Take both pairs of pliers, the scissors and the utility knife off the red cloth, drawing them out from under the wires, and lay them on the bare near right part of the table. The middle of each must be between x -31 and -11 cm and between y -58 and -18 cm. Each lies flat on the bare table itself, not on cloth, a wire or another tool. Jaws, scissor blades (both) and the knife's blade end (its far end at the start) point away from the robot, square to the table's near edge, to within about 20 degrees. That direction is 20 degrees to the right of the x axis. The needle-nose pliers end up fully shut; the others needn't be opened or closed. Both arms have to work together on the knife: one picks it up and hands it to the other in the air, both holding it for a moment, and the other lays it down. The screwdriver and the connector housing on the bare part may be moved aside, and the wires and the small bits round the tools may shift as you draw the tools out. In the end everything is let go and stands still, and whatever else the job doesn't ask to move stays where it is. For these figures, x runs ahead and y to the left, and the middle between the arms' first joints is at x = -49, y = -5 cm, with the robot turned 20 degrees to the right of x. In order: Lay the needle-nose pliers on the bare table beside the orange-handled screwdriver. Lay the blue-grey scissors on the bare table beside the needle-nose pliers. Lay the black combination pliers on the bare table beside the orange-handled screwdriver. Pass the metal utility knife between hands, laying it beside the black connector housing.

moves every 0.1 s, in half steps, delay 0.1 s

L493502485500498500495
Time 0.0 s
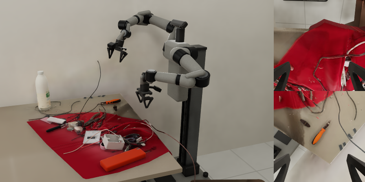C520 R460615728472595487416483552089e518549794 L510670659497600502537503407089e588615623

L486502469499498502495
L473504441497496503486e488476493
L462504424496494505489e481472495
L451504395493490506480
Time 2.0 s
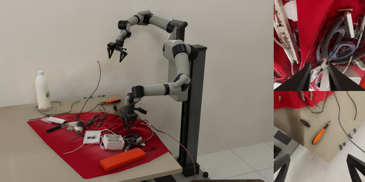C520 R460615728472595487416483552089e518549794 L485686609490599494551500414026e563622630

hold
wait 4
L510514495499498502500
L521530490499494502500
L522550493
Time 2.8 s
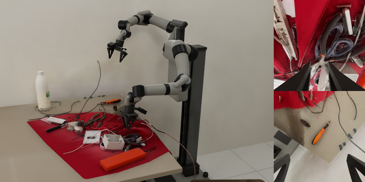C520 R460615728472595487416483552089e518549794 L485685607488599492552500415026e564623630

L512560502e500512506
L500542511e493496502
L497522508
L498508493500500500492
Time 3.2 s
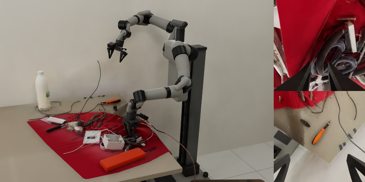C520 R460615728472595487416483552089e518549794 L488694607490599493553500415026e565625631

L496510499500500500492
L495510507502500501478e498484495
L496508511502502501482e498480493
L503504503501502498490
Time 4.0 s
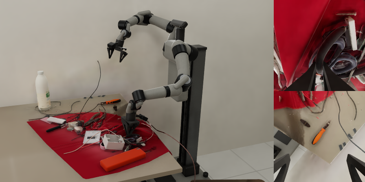C520 R460615728472595487416483552089e518549794 L487695606489599493554500416011e565623630

L503506503
L503504503
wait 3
L501488504501500503490
L500472506
L497454509513498517490
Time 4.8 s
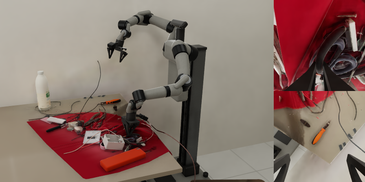C520 R460615728472595487416483552089e518549794 L487695607489599494554501416011e565622630

L490438511523498530490
L489442530514490526490e560470477
L491456548502482513490e561464478
L492464569497482508490
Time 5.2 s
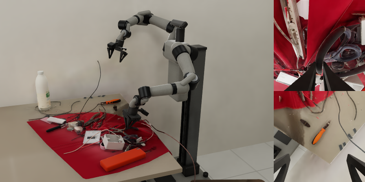C520 R460615728472595487416483552089e518549794 L485685613474596503556518419011e575619626

L490470567497480508490
L499480551498486506490
L498486533499492504490
L500490511
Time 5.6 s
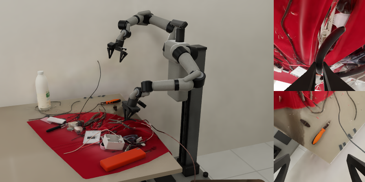C520 R460615728472595487416483552089e518549794 L483679625468595500563521425011e582615624

L499492502
L496492499
L496492499
L496492499
L496492499
L497494501
L498496499
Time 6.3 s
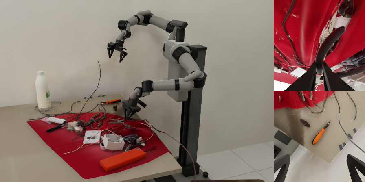C520 R460615728472595487416483552089e518549794 L484679627469595499565520427011e583615624

hold
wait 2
L496500516498498499490
L497502531499496497490
L494504570499496496490
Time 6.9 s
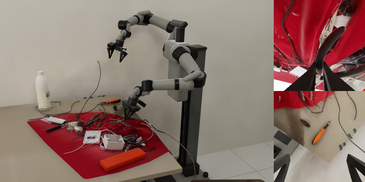C520 R460615728472595487416483552089e518549794 L483679628469595497566519427011e583616624

L493512593500494494490
L487512627502494494490
L487514636498490493490
L486514644498490493490
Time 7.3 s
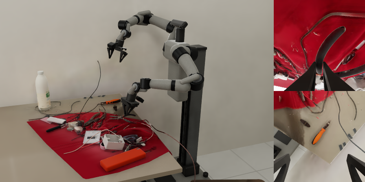C520 R460615728472595487416483552089e518549794 L482681646475596493572513431011e580622627

L483510645499490496490
L480508642498490495490
L481508644499490496490e429542553
L481506644499490496490e421526554
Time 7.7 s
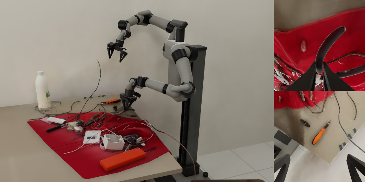C520 R460615728472595487416483552089e518549794 L481685675483598489578507437010e570636637

L474498629495490496490
L469496625497488497490
L475498625497492497490e385450547
L476514589
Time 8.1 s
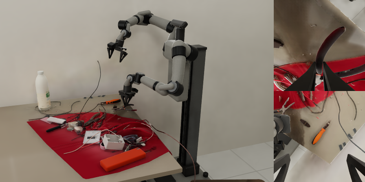C520 R460615728472595487416483552089e518549794 L480689702491599485583499444010e554636647

L475526561499498504490
L488538534e473496526
L503544522e481486512
L498528512
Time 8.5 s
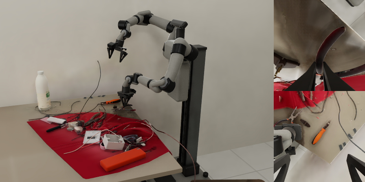C520 R460615728472595487416483552089e518549794 L478696712493598484584497446010e544634653

L485516507500500506490
L492508510501502504514
L495500509501502503514e481474499
L497500508501502503511e482472498
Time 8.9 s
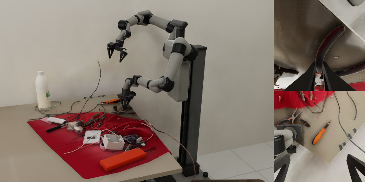C520 R460615728472595487416483552089e518549794 L477699712492598484584498446017e542632654

L492496504
L492496505
L495498507
L496498505
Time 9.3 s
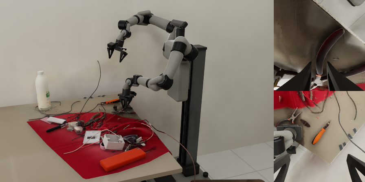C520 R460615728472595487416483552089e518549794 L477699713491598484584499445022e541629654

hold
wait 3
L501486498
L499470496
L494472487505522498514
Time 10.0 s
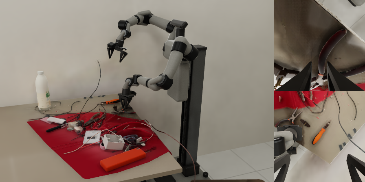C520 R460615728472595487416483552089e518549794 L477698714490598484583500445022e540628653

L491488473508542495514e499444461
L488500457509556493524e501438458
L484500450509564493518
L487500461511552493518
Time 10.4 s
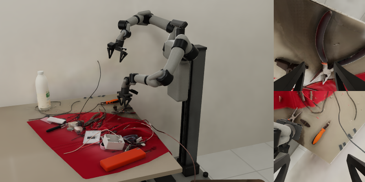C520 R460615728472595487416483552089e518549794 L474695710489599495560502420047e540620648

L493500468508538495510
L498498487503520497505
L500498494
hold
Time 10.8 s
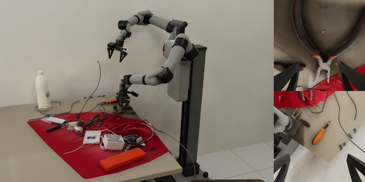C520 R460615728472595487416483552089e518549794 L473695705491600501540504409060e539616646

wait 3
L505510491501502498500
L507522481501504498500
L504532482
L503536486
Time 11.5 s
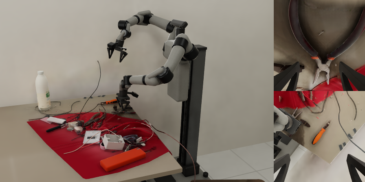C520 R460615728472595487416483552089e518549794 L473697704492600502539505408060e539616646

L506522500501502498460
L504508506502502501460
L502502507506500502460
L501502504509498503474
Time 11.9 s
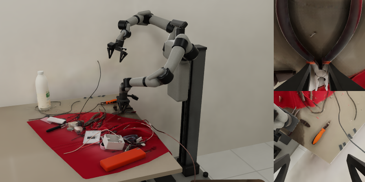C520 R460615728472595487416483552089e518549794 L473700702492600502539505408021e540618646

L503504499506498502484
L499502496501500503484
L499502497499500502484
hold
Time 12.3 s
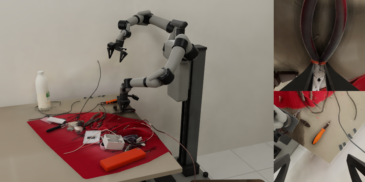C520 R460615728472595487416483552089e518549794 L473701703491599505539508408017e541618646

hold
L501482498
L501462498
L495440507
